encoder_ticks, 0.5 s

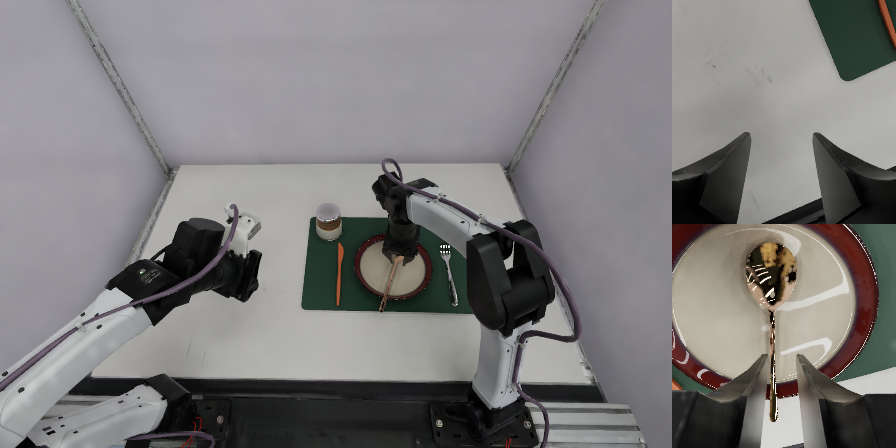R joints 24 111 86 -56 13 40, 351 -167 71, 24 -14 -96, -31 -95 6, 26. L joints -30 58 49 -36 -3 -3, 244 179 162, 63 -29 -72, -42 -91 -1, 50. Camera -114 -34 796, 62 3 -78, 2 -100 -2
2321,3306,3031,1411,2193,2504,26,1707,2708,2604,1636,2009,2015,50

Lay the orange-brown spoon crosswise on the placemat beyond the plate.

2319,3328,2978,1496,2166,2519,26,1707,2708,2604,1636,2009,2015,50
